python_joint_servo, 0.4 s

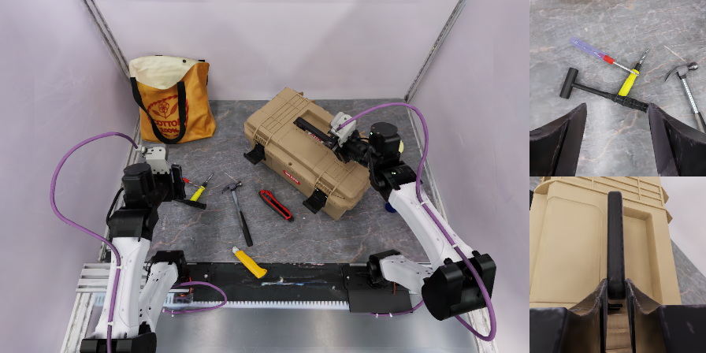R joints 14 64 52 -8 -25 -30, 340 -154 260, 72 63 -30, 70 -63 34, 17. L joints 2 36 44 -41 1 1, 229 309 212, 84 1 -55, 1 -100 0, 61. Camera -166 9 954, 49 3 -87, 1 -100 -3
right.servo_j([0.242, 1.116, 0.904, -0.132, -0.431, -0.523])
right.gripper.move(0.017)
left.servo_j([0.033, 0.637, 0.775, -0.716, 0.020, 0.011])
left.gripper.move(0.061)

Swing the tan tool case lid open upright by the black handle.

right.servo_j([-0.002, 1.316, 1.227, -0.338, -0.777, -0.264])
right.gripper.move(0.004)
left.gripper.move(0.060)
